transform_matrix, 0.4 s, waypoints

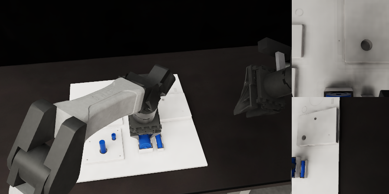R 314 -312 161, 48 38 -79, 1 -90 -43, 39. L 372 -69 38, 45 -2 -90, -3 -100 1, 29. Camera -121 10 706, 69 -12 -71, -16 -99 0
right matrix: 0.875 0.007 0.484 0.314 -0.204 -0.902 0.381 -0.312 0.439 -0.432 -0.788 0.161; gripper: 0.039
left matrix: 0.895 -0.028 0.446 0.372 -0.023 -1.000 -0.018 -0.069 0.446 0.006 -0.895 0.038; gripper: 0.029

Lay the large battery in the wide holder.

right matrix: 0.877 0.005 0.481 0.314 -0.202 -0.903 0.379 -0.312 0.436 -0.429 -0.791 0.161; gripper: 0.040
left matrix: 0.812 -0.019 0.583 0.375 -0.016 -1.000 -0.011 -0.070 0.584 -0.001 -0.812 0.040; gripper: 0.001
